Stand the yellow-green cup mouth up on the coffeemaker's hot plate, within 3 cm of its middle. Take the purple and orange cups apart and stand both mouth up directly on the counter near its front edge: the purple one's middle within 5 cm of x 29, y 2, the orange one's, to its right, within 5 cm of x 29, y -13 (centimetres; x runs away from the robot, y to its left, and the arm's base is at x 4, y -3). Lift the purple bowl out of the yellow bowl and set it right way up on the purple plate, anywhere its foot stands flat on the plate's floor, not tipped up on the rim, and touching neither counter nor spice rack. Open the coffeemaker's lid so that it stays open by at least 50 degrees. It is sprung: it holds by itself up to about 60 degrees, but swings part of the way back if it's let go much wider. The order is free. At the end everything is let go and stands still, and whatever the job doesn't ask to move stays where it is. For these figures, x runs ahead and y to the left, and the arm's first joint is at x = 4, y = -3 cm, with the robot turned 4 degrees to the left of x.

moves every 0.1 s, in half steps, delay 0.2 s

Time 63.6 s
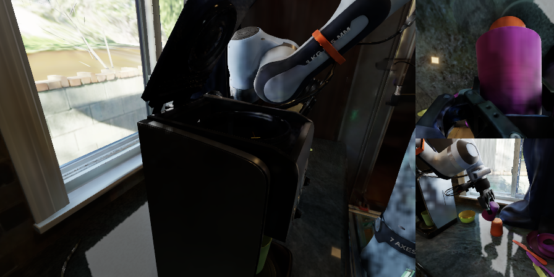C524 R533577424512594532406500535066e612464340

R517516429443494520490
R519528421441494520490
R519540417441494520490
R520548413441494520490
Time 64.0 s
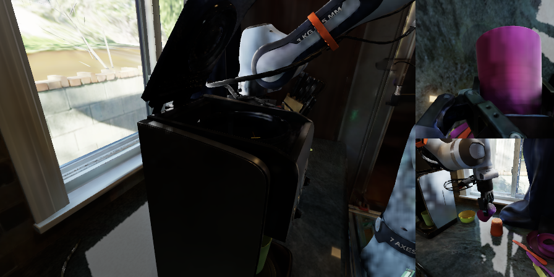C524 R534579418502600507406499535066e615464342

R516554413441494520490
R514556412441494520490
R513556414441494522490
R511554416439494522490
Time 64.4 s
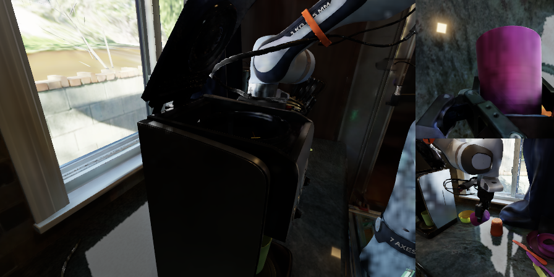C524 R538587407491597476406500535066e614464347

R511552418439494522490
R507550424443494522490
R503544434449494520490
R498532450459496516490
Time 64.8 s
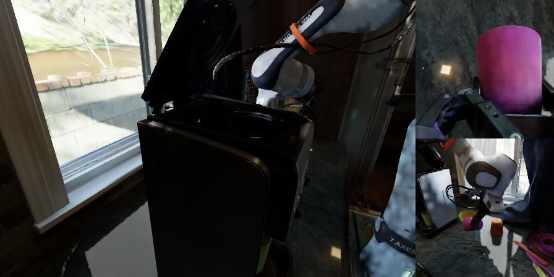C524 R541595398483587453406501534066e609465353

R491526466469496513490
R487522475476496511490
R487516481480496509490
R487512485482498509490
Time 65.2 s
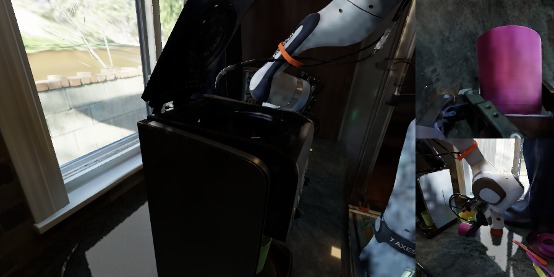C524 R543602391479576438406501533066e601466360

R488508488486498507490
R488506490486500507490
R490504490488500508490
R490504492488500510490
